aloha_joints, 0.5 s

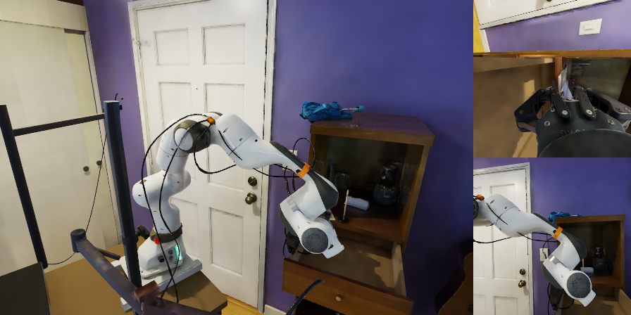R joints -74 26 7 -108 68 104 -42, 436 -457 -369, 83 43 -36, 33 16 93, 37. Camera -383 -922 184, 61 73 -31, 77 -64 0
[-1.294, 0.454, 0.123, -1.894, 1.194, 1.810, -0.730, 0.42]

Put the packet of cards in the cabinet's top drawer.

[-1.277, 0.456, 0.134, -1.904, 1.209, 1.844, -0.735, 0.42]
